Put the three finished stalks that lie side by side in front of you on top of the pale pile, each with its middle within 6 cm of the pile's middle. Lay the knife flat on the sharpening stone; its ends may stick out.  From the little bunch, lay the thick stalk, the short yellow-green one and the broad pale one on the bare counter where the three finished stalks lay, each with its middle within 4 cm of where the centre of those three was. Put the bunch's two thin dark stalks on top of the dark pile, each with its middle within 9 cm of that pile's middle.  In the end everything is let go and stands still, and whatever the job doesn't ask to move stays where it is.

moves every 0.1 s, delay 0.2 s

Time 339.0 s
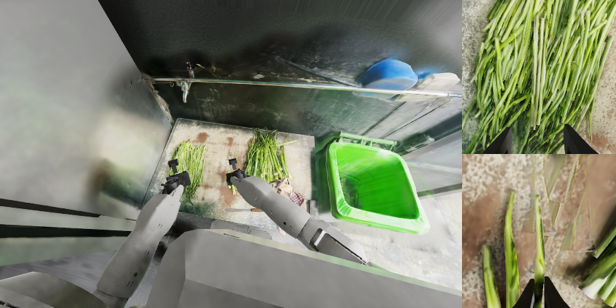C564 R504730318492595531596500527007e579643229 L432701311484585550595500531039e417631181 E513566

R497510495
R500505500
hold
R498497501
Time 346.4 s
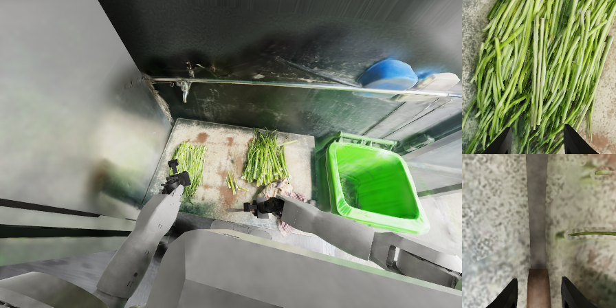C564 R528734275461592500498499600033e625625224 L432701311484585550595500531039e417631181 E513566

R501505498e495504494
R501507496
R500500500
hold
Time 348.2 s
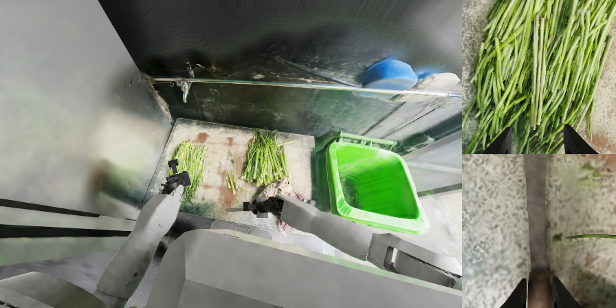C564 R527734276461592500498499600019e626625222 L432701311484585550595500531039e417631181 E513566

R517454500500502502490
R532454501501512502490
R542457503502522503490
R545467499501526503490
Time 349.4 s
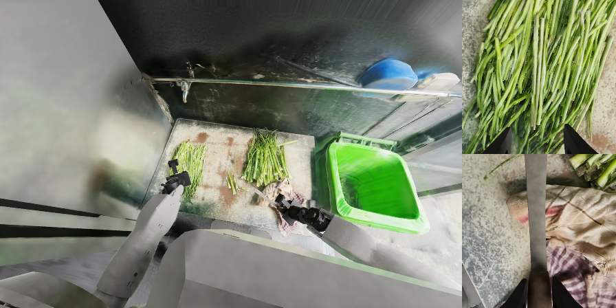C564 R560707275465588532564498577019e646608189 L432701311484585550595500531039e417631181 E513566

R534496489499529502490
R533498489498527501490
R532500490498525501490
R530501492498524501490
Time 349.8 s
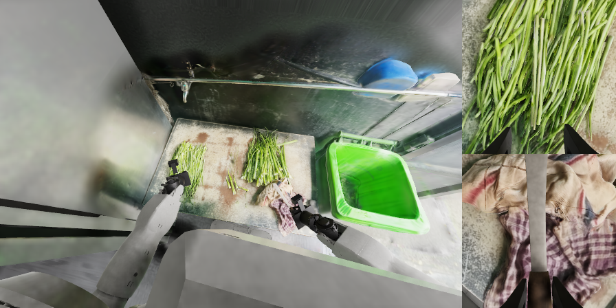C564 R575706273480588542589499545019e647604178 L432701311484585550595500531039e417631181 E513566

R532502493498525501490
R535507493498525501490e491502481
R539510494498524500490e489504482
R539518492497521500490
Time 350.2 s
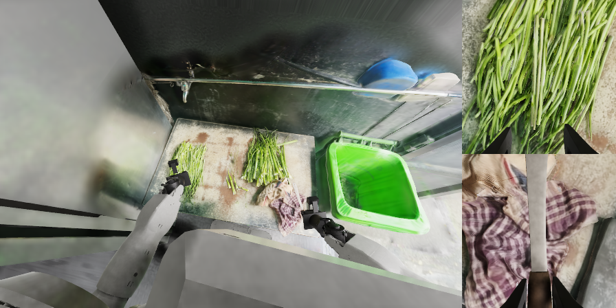C564 R592708271497590544600500506019e646603171 L432701311484585550595500531039e417631181 E513566

R532523491496517503490
R528525495498509502490
R525525500499503501490
R516522503
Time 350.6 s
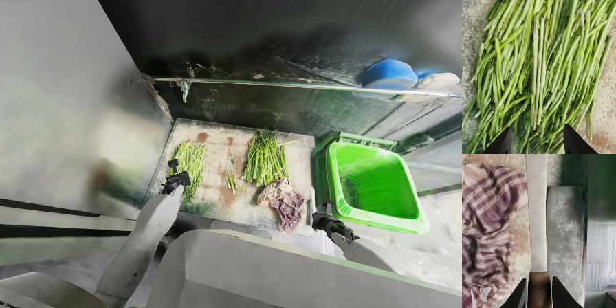C564 R606716267507592539599500484019e643604167 L432701311484585550595500531039e417631181 E513566

R509519507
R501512509
R498508509
R498501508
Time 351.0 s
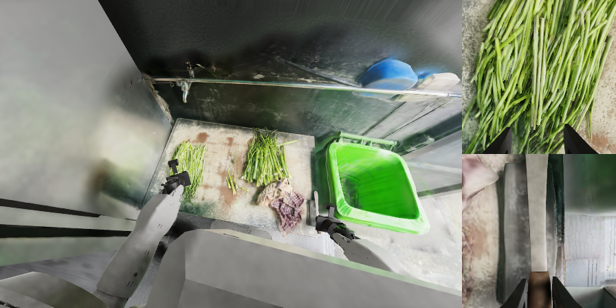C564 R613726265508593536598499482019e641607167 L432701311484585550595500531039e417631181 E513566

R498497508
R498496508
R499495508
R499495507
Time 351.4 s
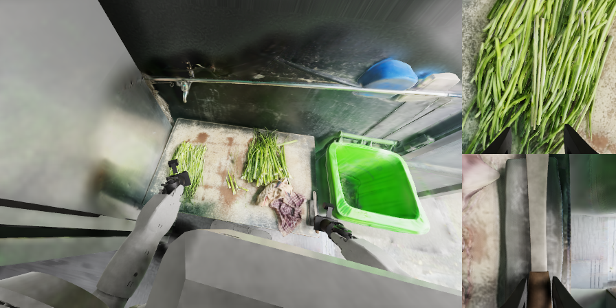C564 R613728265507593537598500482019e640608168 L432701311484585550595500531039e417631181 E513566

R498496505
R499498503
R500498502
R499498502
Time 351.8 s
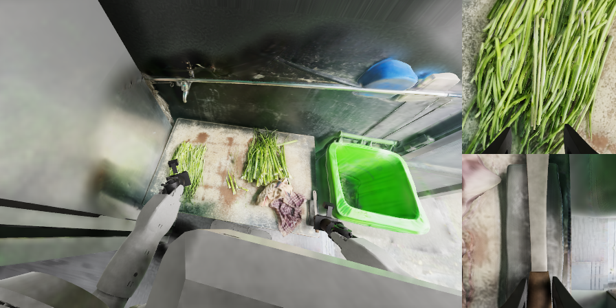C564 R613728266507592538598500482019e640609168 L432701311484585550595500531039e417631181 E513566

hold
hold
R499499500500499500521
R499499500500499500521
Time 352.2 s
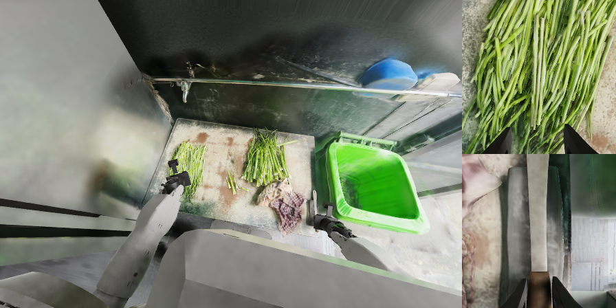C564 R613728267507592538598500482019e640609168 L432701311484585550595500531039e417631181 E513566

R500498500500500500516
R501498500
R500488498
R500479497
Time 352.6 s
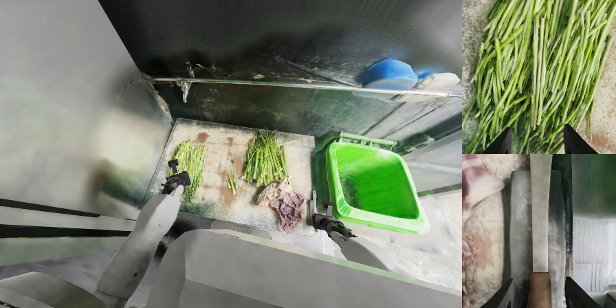C564 R612727267507592538598500483038e640608168 L432701311484585550595500531039e417631181 E513566

R500466495501500499500
R503462489502500498500
R499463482502499499500
R497466480502499499500
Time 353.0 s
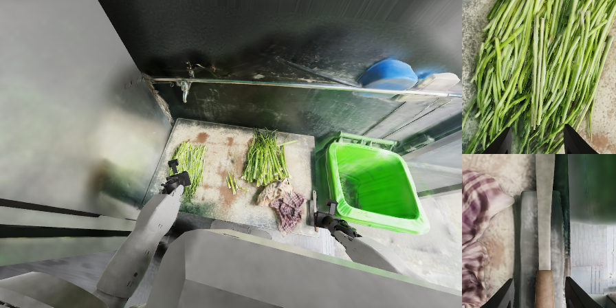C564 R612715268508591541598500482038e644602167 L432701311484585550595500531039e417631181 E513566

R498472480e514469490
R498476481e512472492
R498487486
R498497490
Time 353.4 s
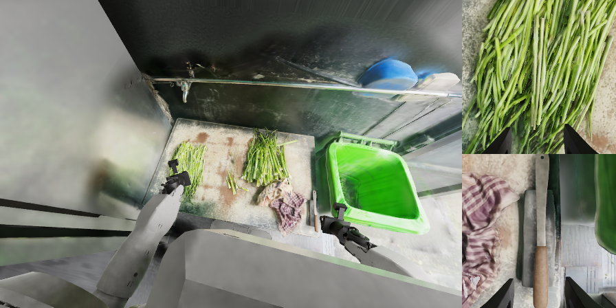C564 R612703263509589544598499482038e650591164 L432701311484585550595500531039e417631181 E513566

R501501496
R501501498
R500501498
R500501498
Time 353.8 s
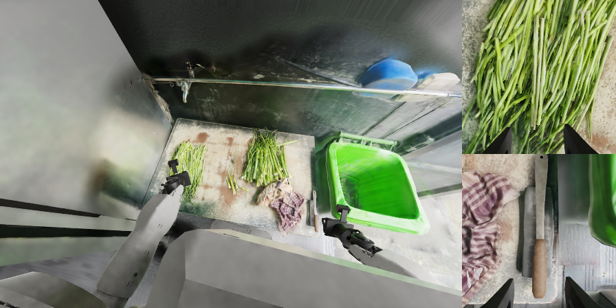C564 R611702262508590544599499483038e652588164 L432701311484585550595500531039e417631181 E513566

hold
hold
hold
hold
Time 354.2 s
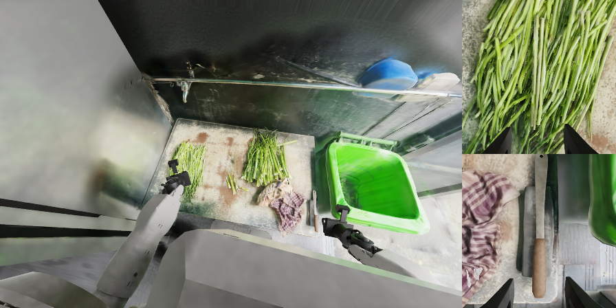C564 R611702261508590544599499483038e652588163 L432701311484585550595500531039e417631181 E513566

hold
hold
hold
hold
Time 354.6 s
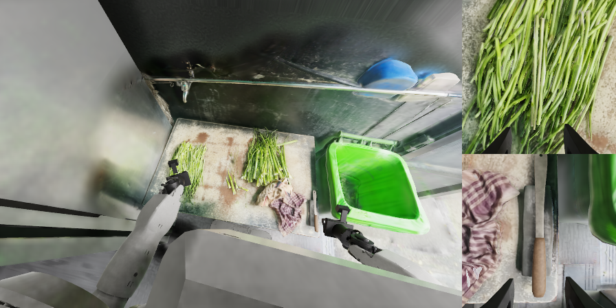C564 R611702261508590543599499483038e652588163 L432701311484585550595500531039e417631181 E513566

hold
hold
hold
hold
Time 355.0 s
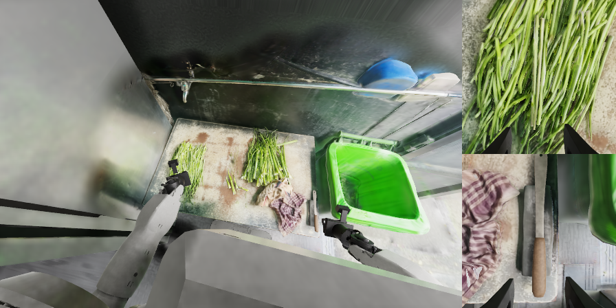C564 R611702261508590543599499483038e652588163 L432701311484585550595500531039e417631181 E513566

done
